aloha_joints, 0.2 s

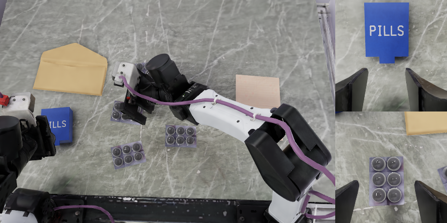R joints 45 113 69 6 -32 -20, 298 101 84, 11 85 -52, 99 -14 -2, 75. L joints -6 31 31 -48 -10 -10, 179 307 125, 68 8 -73, 12 -99 0, 48. Camera 15 -10 833, 33 0 -94, 3 -100 1
[-0.106, 0.545, 0.536, -0.829, -0.167, -0.173, 0.56, 0.786, 1.979, 1.201, 0.109, -0.551, -0.356, 0.87]

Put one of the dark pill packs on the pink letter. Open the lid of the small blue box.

[-0.106, 0.545, 0.536, -0.829, -0.167, -0.173, 0.55, 0.797, 1.994, 1.187, 0.155, -0.545, -0.358, 0.87]
